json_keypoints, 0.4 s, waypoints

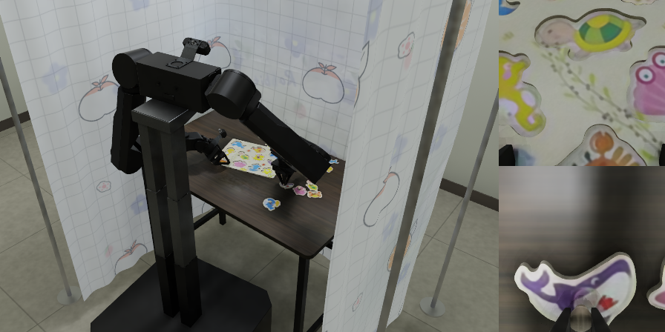R 435 -236 21, 0 1 -100, -15 -99 -1, 11. L 459 80 19, 60 -39 -69, -56 -83 -1, 81. Base. Camera -1028 -971 1217, 70 43 -56, 53 -85 0
{"right": {"points": [435.5, -236.9, 140.9, 437.6, -220.7, 21.0, 432.9, -251.3, 20.8]}, "left": {"points": [386.3, 127.1, 102.0, 430.9, 38.1, 18.2, 486.7, 121.7, 19.5]}, "base": [0.0, 0.0, 0.000]}

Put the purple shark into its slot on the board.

{"right": {"points": [444.3, -225.4, 167.6, 437.3, -215.6, 47.8, 434.8, -235.4, 48.0]}, "left": {"points": [380.6, 129.8, 94.6, 423.1, 41.5, 9.0, 478.9, 125.1, 9.5]}}
